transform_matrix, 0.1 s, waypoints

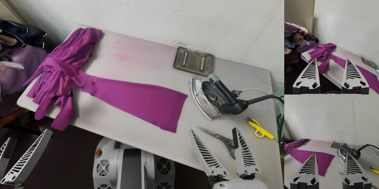R 219 -250 200, 94 1 -35, 1 -100 -2, 119. L 214 267 196, 94 1 -35, 12 -95 29, 119. Base. Camera 188 -39 552, 39 -2 -92, -2 -100 2
right matrix: 0.345 0.007 0.938 0.219 -0.013 -1.000 0.013 -0.250 0.938 -0.017 -0.345 0.200; gripper: 0.119
left matrix: 0.328 0.122 0.937 0.214 0.316 -0.949 0.013 0.267 0.890 0.292 -0.350 0.196; gripper: 0.119
base: 0.000 0.000 0.000

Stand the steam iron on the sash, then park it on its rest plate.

left matrix: 0.329 0.122 0.936 0.214 0.317 -0.949 0.013 0.267 0.890 0.292 -0.350 0.196
base: 0.019 0.005 0.000
